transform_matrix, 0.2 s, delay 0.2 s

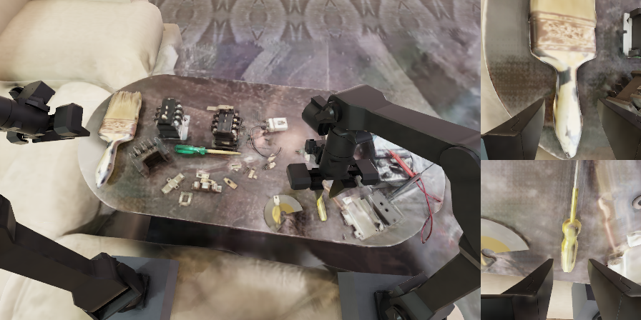R 232 -144 48, -37 -5 -93, 13 -99 0, 29. L 326 455 111, 27 -29 -92, 2 -95 31, 45. Camera 51 45 590, 43 3 -90, 6 -100 0
right matrix: 0.921 0.128 -0.369 0.232 0.117 -0.992 -0.051 -0.144 -0.372 0.004 -0.928 0.048; gripper: 0.029
left matrix: 0.963 0.020 0.267 0.326 0.101 -0.950 -0.295 0.455 0.248 0.311 -0.917 0.111; gripper: 0.045

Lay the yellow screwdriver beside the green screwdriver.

right matrix: 0.922 0.113 -0.369 0.230 0.104 -0.994 -0.046 -0.146 -0.372 0.004 -0.928 0.049; gripper: 0.030
left matrix: 0.964 0.021 0.266 0.325 0.102 -0.950 -0.295 0.455 0.247 0.312 -0.918 0.111; gripper: 0.044
